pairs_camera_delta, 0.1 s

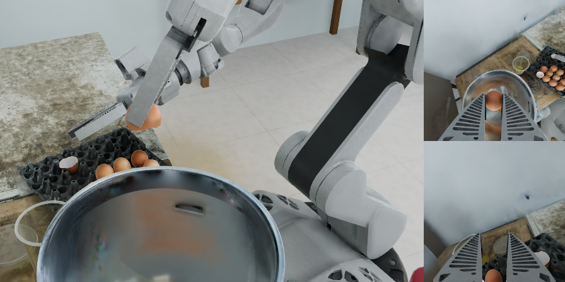R -272 -17 1054, -76 54 -37, -47 -4 88, 55. L -80 -41 599, -47 77 43, 14 -42 90, 34. Base. Camera 805, 0 -79 -61

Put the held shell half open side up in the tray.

R: position x=+14 y=-28 z=-34 rotation rx=-12.7 ry=+7.2 rz=-5.4 grip=+1 | L: position x=+0 y=+0 z=+0 rotation rx=+0.0 ry=+0.0 rz=+0.1 grip=-2 | base forward=+0 left=+0 turn_left=+0.0
